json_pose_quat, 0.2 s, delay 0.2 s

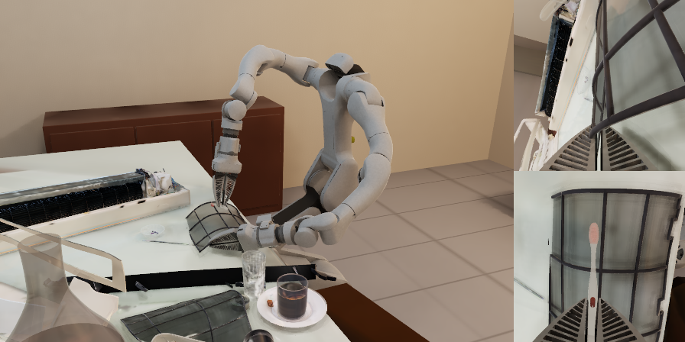R 543 164 106, 22 19 -96, -97 -1 -22, 10. L 615 309 32, 74 -61 -30, -37 0 -93, 5. Camera 963 1684 803, -32 -88 -34, -94 34 0
{"right": {"position": [0.543, 0.164, 0.106], "rotation": [0.144, -0.710, 0.689, -0.013], "gripper": 0.010}, "left": {"position": [0.615, 0.309, 0.032], "rotation": [0.188, -0.429, 0.681, -0.563], "gripper": 0.005}}

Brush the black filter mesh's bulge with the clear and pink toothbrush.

{"right": {"position": [0.542, 0.164, 0.130], "rotation": [0.143, -0.709, 0.690, -0.012], "gripper": 0.000}, "left": {"gripper": 0.000}}
